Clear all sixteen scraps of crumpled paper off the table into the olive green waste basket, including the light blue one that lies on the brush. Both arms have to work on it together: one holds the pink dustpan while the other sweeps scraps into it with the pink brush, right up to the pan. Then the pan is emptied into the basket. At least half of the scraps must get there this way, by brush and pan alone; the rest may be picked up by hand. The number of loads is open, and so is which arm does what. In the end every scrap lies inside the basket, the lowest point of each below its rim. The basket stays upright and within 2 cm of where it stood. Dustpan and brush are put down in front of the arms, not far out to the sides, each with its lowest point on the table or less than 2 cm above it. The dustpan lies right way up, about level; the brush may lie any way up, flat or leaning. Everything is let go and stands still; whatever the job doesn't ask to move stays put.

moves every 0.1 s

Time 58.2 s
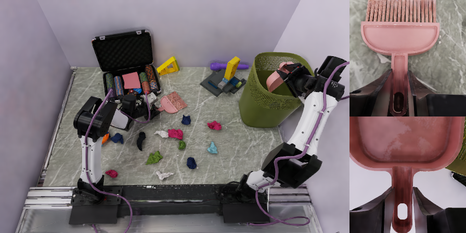C558 R607652396495559581427553457026 L485737404578532554557501418022

R501503501 L501506496498500499479
R501502501 L501506497498500499479
R500502501 L501506497498500499479
R501502501 L501506497
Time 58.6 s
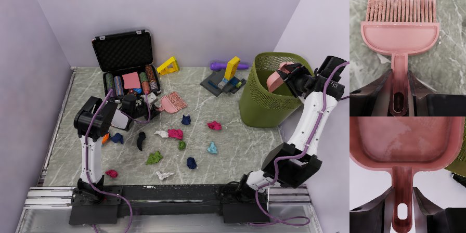C558 R607652396496559580427553457026 L485737405578531554557501418022

L501506496
L500505496
L500506496
L500506496
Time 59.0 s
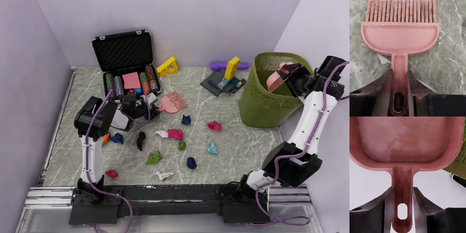C558 R608652397496560580427553457026 L485737405578530555557501418022

L500505496
L500505496
L500505496
L500505497
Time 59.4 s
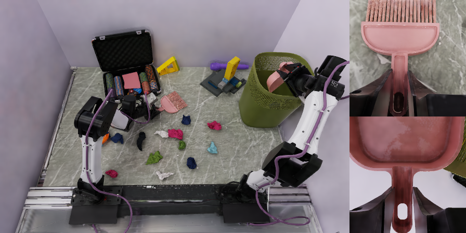C558 R608652397496560580427553457026 L485737405578530555557500418022

L499505497
L499505497
L499505497
L500505497
L500505497
R500500500502488483490 L499494497
R500500500503476467490 L499482497498500502490
